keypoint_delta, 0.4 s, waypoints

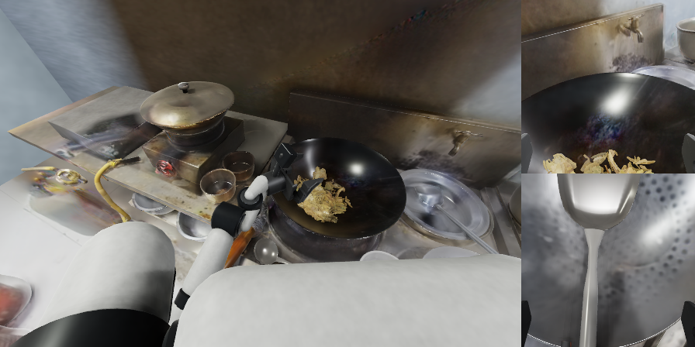R 549 502 14, 2 86 51, 99 -10 13, 89. L 119 376 369, 89 3 45, 44 11 -89, 89. Base. Camera 678, -2 73 68, 100 3 0

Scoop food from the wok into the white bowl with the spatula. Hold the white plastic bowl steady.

R502504496497497501498504495 L532509482496518478519523478 B500500500
